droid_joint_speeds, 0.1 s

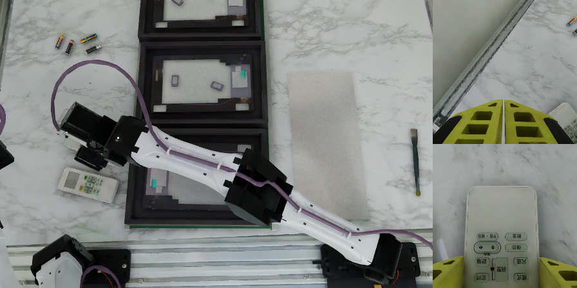R joints 67 158 146 -43 -1 -1, 269 298 28, 23 54 -81, 91 -40 -1, 54. L joints 34 45 45 -40 0 1, 224 445 205, 65 40 -65, 52 -85 0, 0. Camera -1 -2 856, 30 2 -95, -2 -100 -3

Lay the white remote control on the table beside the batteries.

[0.00, 0.00, -0.03, 0.02, 0.00, 0.00, 0.55, 0.00, 0.00, 0.00, 0.00, 0.00, 0.00, 1.00]
